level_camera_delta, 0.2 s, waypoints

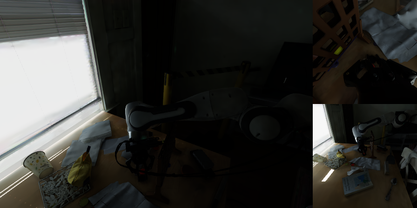R -48 654 403, 15 80 -58, -97 0 -25, 31. Camera 668, 1 54 84, 100 -2 0

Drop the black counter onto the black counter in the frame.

R492473500502501500470
